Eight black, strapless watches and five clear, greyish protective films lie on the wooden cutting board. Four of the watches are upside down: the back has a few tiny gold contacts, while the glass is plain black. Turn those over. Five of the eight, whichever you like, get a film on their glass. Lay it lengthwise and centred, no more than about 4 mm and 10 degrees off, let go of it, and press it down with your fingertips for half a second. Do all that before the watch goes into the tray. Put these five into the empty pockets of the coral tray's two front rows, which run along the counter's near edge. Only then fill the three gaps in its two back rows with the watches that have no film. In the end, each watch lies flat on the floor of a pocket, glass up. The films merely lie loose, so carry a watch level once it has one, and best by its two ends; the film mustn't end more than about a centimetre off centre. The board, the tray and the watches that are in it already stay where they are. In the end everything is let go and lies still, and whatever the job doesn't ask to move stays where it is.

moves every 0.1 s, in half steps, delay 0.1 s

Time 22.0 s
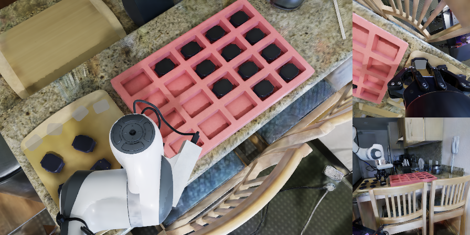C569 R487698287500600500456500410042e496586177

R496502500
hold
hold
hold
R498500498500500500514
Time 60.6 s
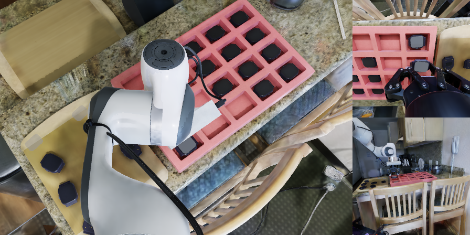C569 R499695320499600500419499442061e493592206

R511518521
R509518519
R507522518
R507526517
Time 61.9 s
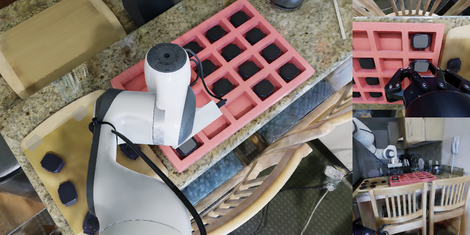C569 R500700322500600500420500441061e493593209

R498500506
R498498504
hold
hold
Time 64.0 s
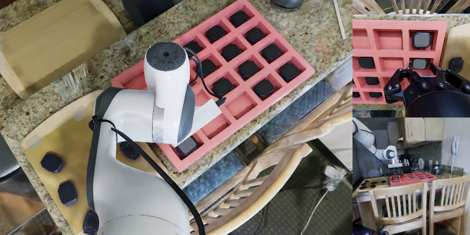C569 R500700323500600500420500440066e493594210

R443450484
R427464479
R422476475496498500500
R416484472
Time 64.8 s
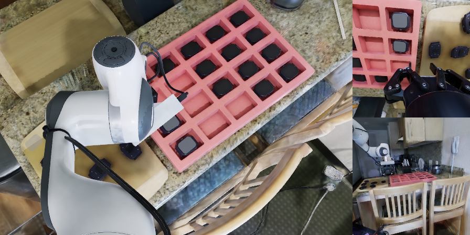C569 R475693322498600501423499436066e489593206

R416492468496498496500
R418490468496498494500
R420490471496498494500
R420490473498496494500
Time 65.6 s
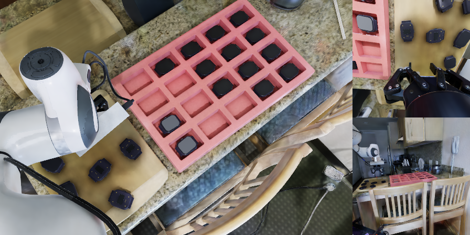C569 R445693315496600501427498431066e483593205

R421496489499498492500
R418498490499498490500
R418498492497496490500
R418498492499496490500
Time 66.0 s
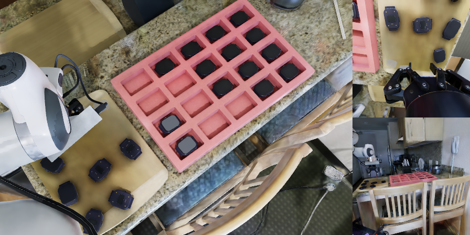C569 R431693312496600501429498430066e480594206

R418500494499496492500
R418500494499498492500
R422510495499498492500
R430518497499498490500
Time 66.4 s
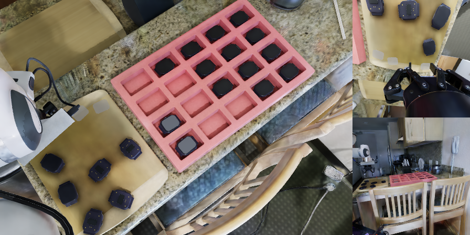C569 R416693310496600500431497427066e476596208

R442522500499498490500
R464518504499500490500
R483522507501502492500
R499524510501502492500
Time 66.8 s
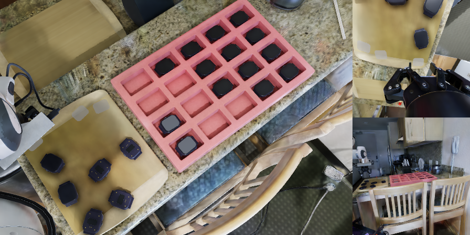C569 R406696309497600500433497426066e472598211

R507526509501502492500
R505524510503502492500
R505518512504502494500
R503516512504502494500
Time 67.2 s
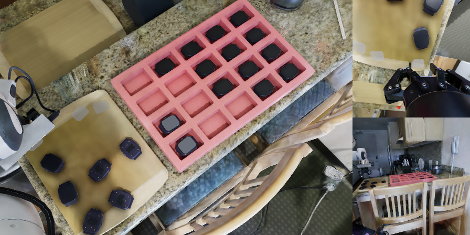C569 R405701308498600498433497426066e471600213

R503516510504502494500
R505516508504502494500
R505518508504502494500
R506514506504502494500
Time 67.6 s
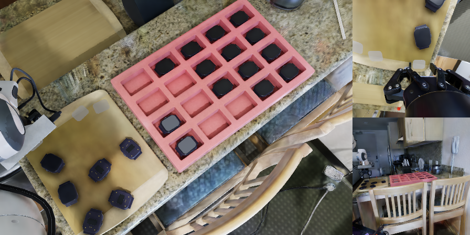C569 R405703309498600498433497426066e470601214

R506510506504502494500
R506504504504502494500
R508502505504502494500
R508500505504502494500
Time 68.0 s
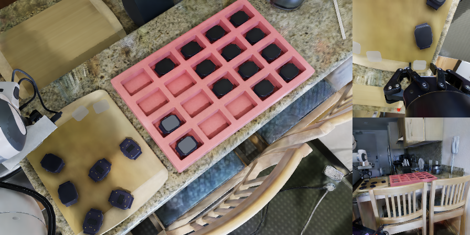C569 R405705309498600498433497426066e470601215

R508500505504502494500
R504500502
hold
hold
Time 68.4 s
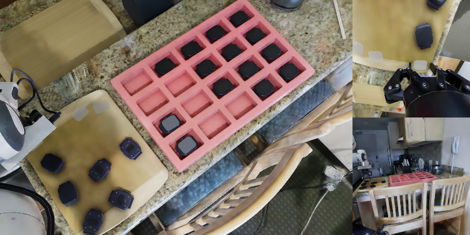C569 R405705310500600500432500426066e470601215

R504500500
R504500500
hold
hold
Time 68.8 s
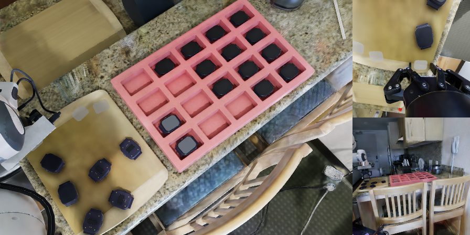C569 R406705310500600500432500427066e470601215

hold
hold
R500500498500498500464
R502500500500498500464
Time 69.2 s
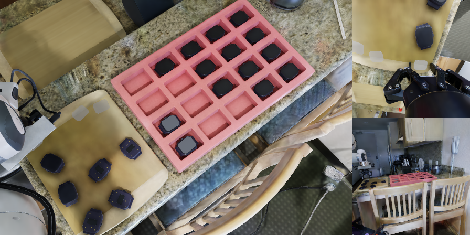C569 R406705310500600500432500427065e470601215

R502500500500498500467
R504502500500500500477
R506506500500500500488
R506506500500500500488
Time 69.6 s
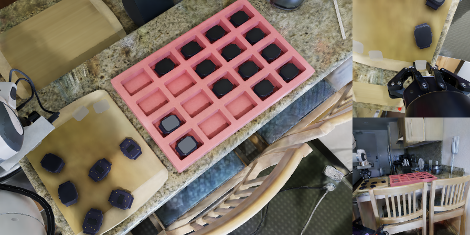C569 R405704310500600500432500427042e470601215

R506506500500500500488
R506506500
R504506500
R504506498
R504506498
R504488498498502500490
R504470498498504500490
R506460496498520500490
R505448492498536500490
R505444484498548500490
R508442476498554500490
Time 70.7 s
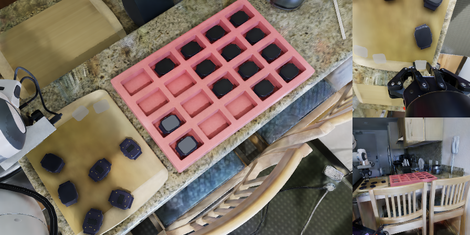C569 R407702311500600501425500434042e471600214

R512448471498558500490
R517456463496558500490
R519464455496558500490
R519470453496558500490
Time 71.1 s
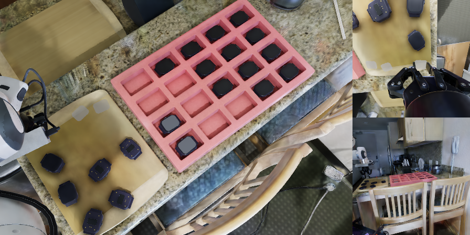C569 R409698310500600502411501454042e472599212

R519474449496560502490
R519474449496560502490
R519476449496560504490
R519478451496558504490
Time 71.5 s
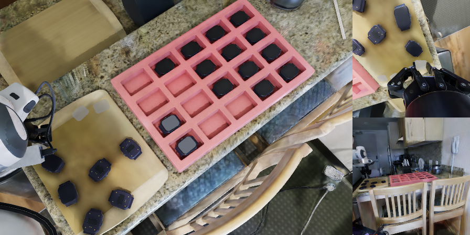C569 R414697306502600502401502485042e474596207

R517480453498558504490
R515480453498560506490
R513482455498560506490
R513482455500560506490
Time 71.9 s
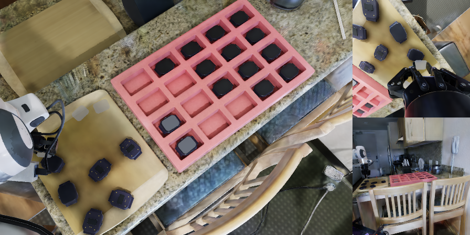C569 R418696301503600501401503513042e476593203

R509488460500554506490
R504492464500546506490
R500494470499536508490
R494498478497524508490
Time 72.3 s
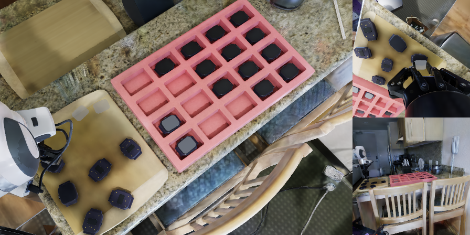C569 R422697297503600501407503537042e478591200

R489500483498514506490
R487500487498508506490
R483502489500506506490
R483500491500506506490
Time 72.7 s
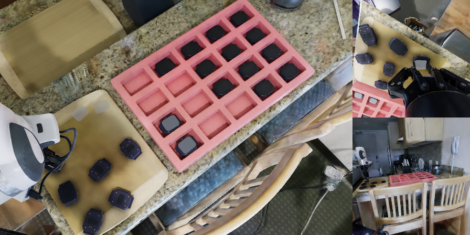C569 R423699296503600500410502543042e479591199

R483496491498506506490
R482490493498504506490
R482490493498504506490
R482490493498504506490
R482490493498504506490
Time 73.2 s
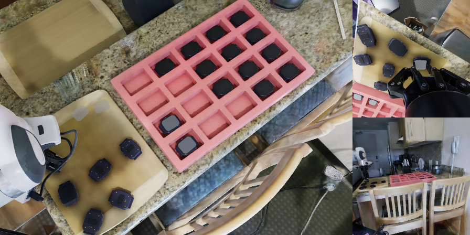C569 R423700296502600501410502543042e479591199

R484490493498504504490
R490490495
R494490500
R498492502
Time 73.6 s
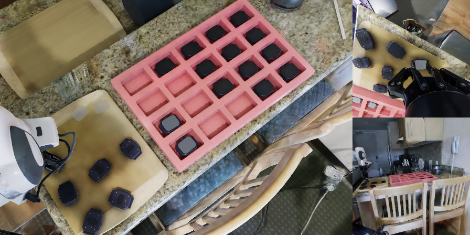C569 R421700294500600500411500545042e478591198

R500494502
hold
hold
hold
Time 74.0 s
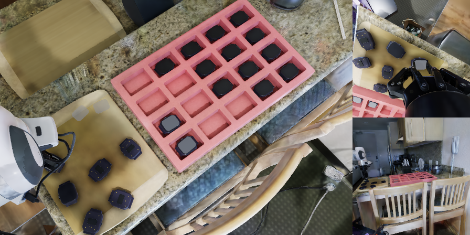C569 R421699295500600500411500545042e479591198

hold
hold
hold
hold
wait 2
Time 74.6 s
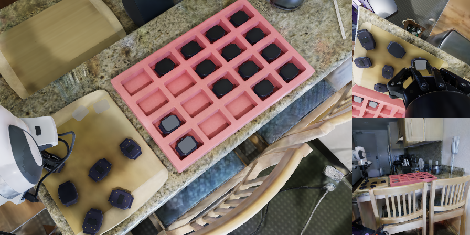C569 R421699295500600500411500545042e479591198

R500502502500500500514
R500502502500500500510
R500498502500500500510
R500492502
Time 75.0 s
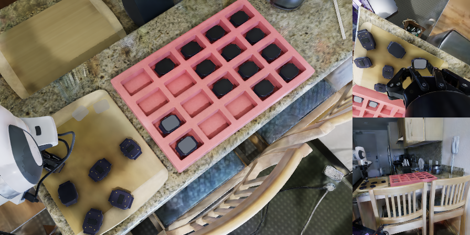C569 R421699294500600500411500545051e479591198

R500494502
R500494500
hold
hold
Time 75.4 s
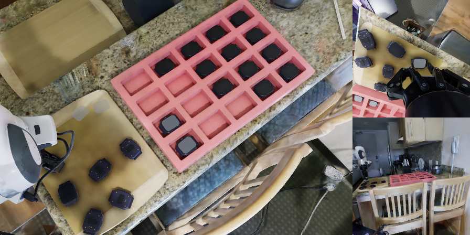C569 R421698295500600500411500545052e479591198

hold
R500500496500500500467
R502502494500500500467
R502510494500500500468
R502516494500500500479
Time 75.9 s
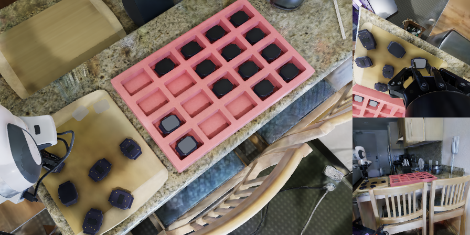C569 R421698295500600500411501545039e479591198

R502524494500500500489
R500530496
R500536496
R500538498
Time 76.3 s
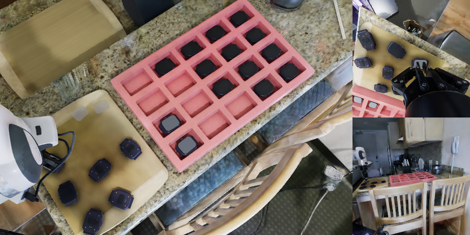C569 R421700294501600499411502545018e478591199

R500538498
R500538498
R500538498
R500538498
R500538498
R500538498
R500538498
R500538498
R500522498
R500506498
R500494498
R500482498
R500482498
R500484496
R502488494
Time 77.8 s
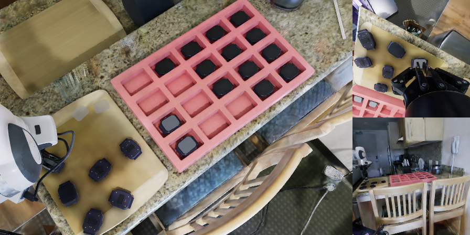C569 R421699295501600499411501545018e478591199

R502492494
R502494494
R502494494
R502494494
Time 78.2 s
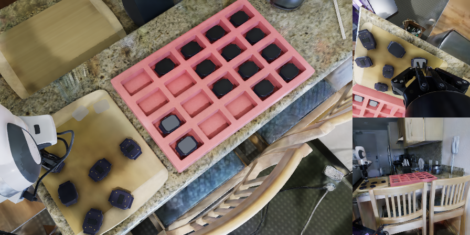C569 R421698295501600499411501545018e479591198

R502496494
R502500494
R502502496
R502504496
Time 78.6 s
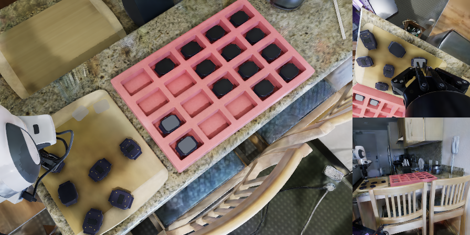C569 R421697295500600500411501545018e479591198

R502504496
hold
hold
hold
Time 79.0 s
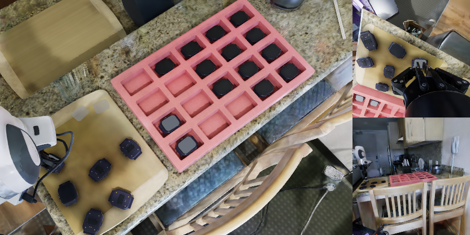C569 R421697294501600499411501545018e479591198

hold
hold
R500500504
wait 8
R500504502500500500540
R502506504500502500540
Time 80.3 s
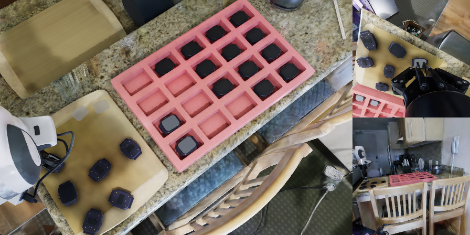C569 R421697294500600500411501545018e479591197

R502512502500502500540
R502516502500502500540
R500520502500502500536
R498524502500500500526
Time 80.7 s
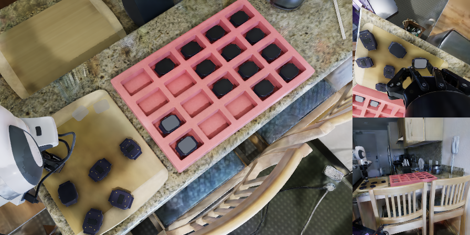C569 R421698294500600500411500546054e479591197

R498524504500500500516
R498524504500500500507
R498524504
R498524504
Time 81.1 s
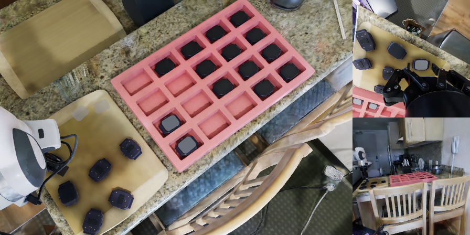C569 R421701294500600500411500546075e479591198

R498520504
R498514506
R498508506
R498506506
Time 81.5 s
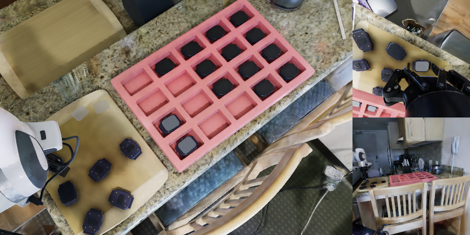C569 R422703294500600500411500546075e479591198

R496506506
R496506506
R496506506
R498504504
R498500504
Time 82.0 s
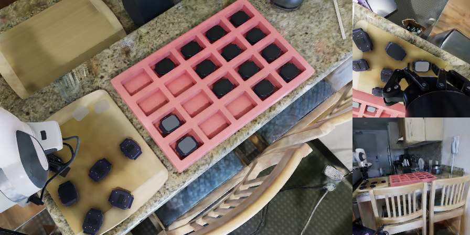C569 R422704294500600500411500546075e478591199

R498498504
R498496504
R498496504
hold
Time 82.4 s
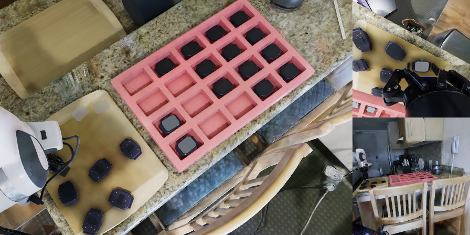C569 R421704294500600500411500546075e478591199

hold
hold
hold
hold
R500500498498500500480
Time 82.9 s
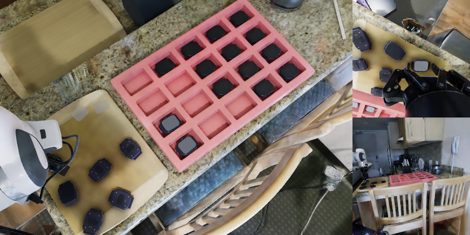C569 R421704295500600500411500546075e478591199

R500500498498500500480
R500500498498500500482
R502500496498500500493
R502500498498500500494
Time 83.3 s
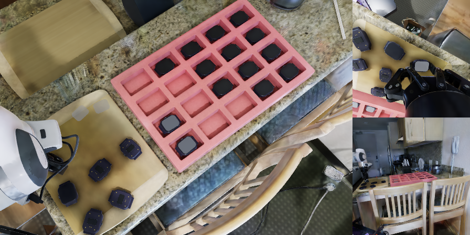C569 R421704295500600500411500546061e478591199

R500500498500500500494
R500500498500500500494
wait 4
R500480498
R500462498
R521440509500490500490
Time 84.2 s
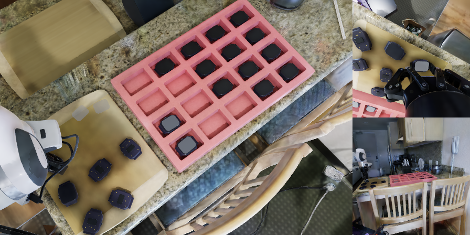C569 R421703295500600500411500546061e478591199

R545424517500480500490
R570434527500472500490
R588452534502470500490
R596470537502468500490
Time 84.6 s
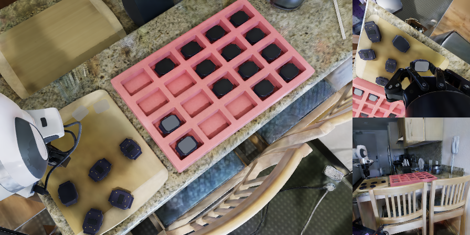C569 R426695298500600499408501538061e480590198

R596484537500468500490
R596492535500468500490
R594494534500468500490
R592494534500468502490
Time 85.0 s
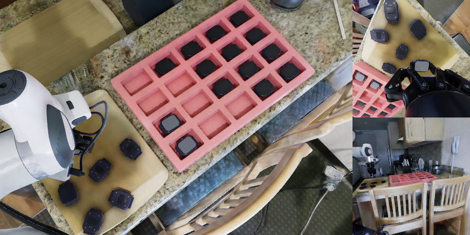C569 R441693304501600499403501524061e483590198

R590494534500468502490
R588494536502468502490
R588496538502468502490
R585496542502468502490
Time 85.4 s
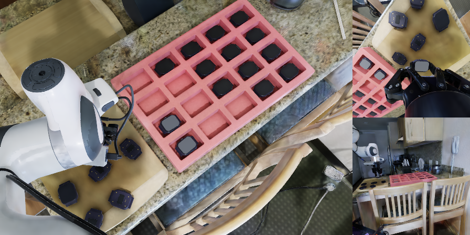C569 R455692309501600499400501509061e486590199

R585498544502470502490
R585500548500470502490
R585502550500468502490
R585502550500468502490
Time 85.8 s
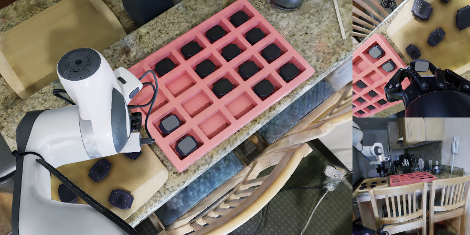C569 R469692314501600500400501494061e488590201

R587500550500468502490
R587500548500468502490
R587498548500470500490
R587498548500470500490
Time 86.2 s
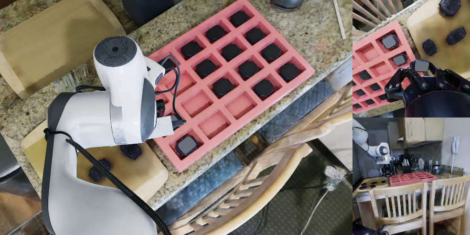C569 R482692320500600499402500479061e490592205

R587498550500468500490
R587500550502468502490
R589500552502468502490
R591500552500468502490
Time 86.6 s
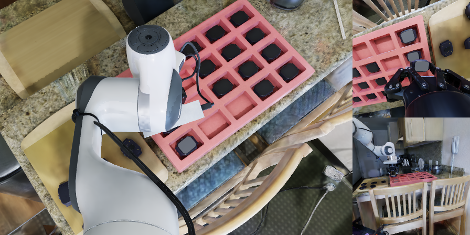C569 R495692326500600500406500465061e492594210

R591500552500468500490
R587502552500470500490
R579504549502472500490
R569504545502476500490
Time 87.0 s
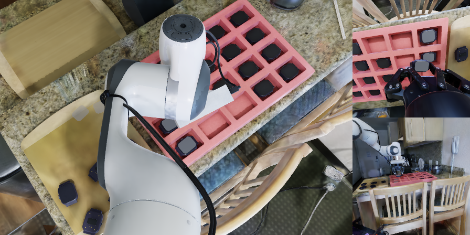C569 R509692332500600499412500452061e495597216

R554502538502480500490
R538510529500484500490
R526516524500486500490
R521520519502490500490
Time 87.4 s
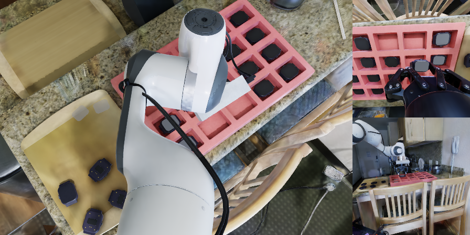C569 R517694336500600499417499445061e497600220

R517520517502492500490
R515510517502494500490
R511508517504494500490
R509510517504496500490
